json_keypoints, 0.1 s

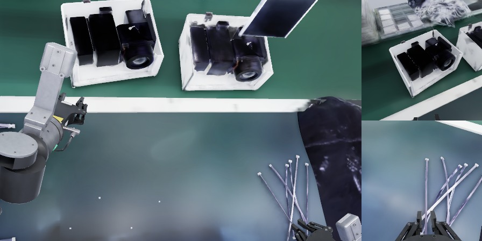R 187 -312 41, 67 31 -67, 43 -90 1, 14. L 460 228 183, 70 -25 -67, -34 -94 0, 30. Camera 130 199 877, 37 -25 -90, -10 -97 23
{"right": {"points": [106.7, -349.8, 121.4, 179.8, -296.9, 40.4, 194.4, -327.6, 40.8]}, "left": {"points": [376.4, 257.9, 262.8, 452.0, 204.4, 182.6, 468.8, 251.4, 182.6]}}

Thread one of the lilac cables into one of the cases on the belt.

{"right": {"points": [104.7, -351.0, 114.6, 179.0, -299.1, 34.2, 192.9, -329.2, 34.4]}, "left": {"points": [376.4, 258.0, 262.8, 452.0, 204.4, 182.6, 468.9, 251.3, 182.6]}}
